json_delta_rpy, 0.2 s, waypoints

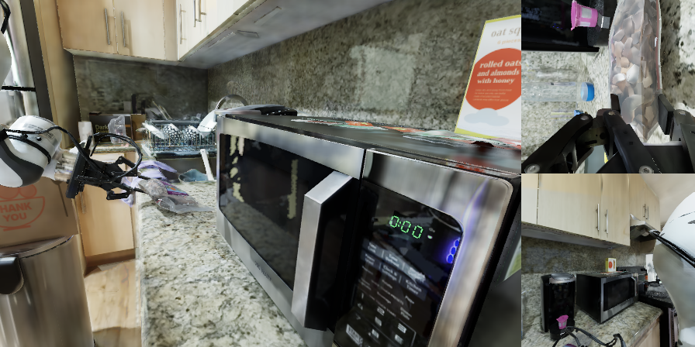R 623 304 56, 84 -45 -31, -34 2 -94, 37. Camera 319 -456 321, 71 65 -27, 69 -73 6

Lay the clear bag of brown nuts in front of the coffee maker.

{"arm": {"position": {"x": 8.2, "y": 8.2, "z": -7.0}, "rotation": {"roll": 0.3, "pitch": -1.8, "yaw": 1.0}, "grip": 0.00}}
